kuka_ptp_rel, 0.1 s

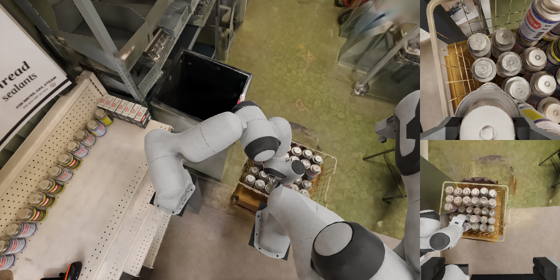R joints -11 -36 -18 -139 -11 104 23, 311 -454 429, 0 0 -100, -1 -100 0, 78. L joints -50 61 -11 -107 32 163 -112, 228 -250 -133, -4 3 -100, 94 -34 -5, 43. Camera -137 25 1029, 37 14 -92, 36 -93 0

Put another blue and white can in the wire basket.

R: GRIP(77.9)
L: PTP_REL {A1 -0.38, A2 1.18, A3 0.27, A4 0.88, A5 -0.11, A6 0.37, A7 0.02}
L: GRIP(28.9)
